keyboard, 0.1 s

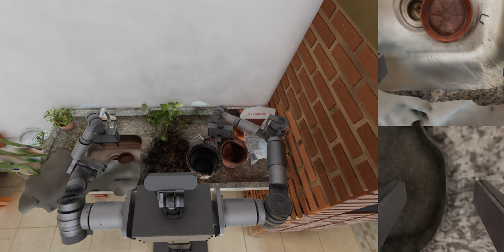R 228 1233 663, 5 98 -20, -98 9 20, 45. L -462 1132 580, 2 100 -3, 100 -2 3, 80. Camera 1433, 2 84 54, 100 -2 0

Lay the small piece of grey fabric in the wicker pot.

R> f3 s1 x8
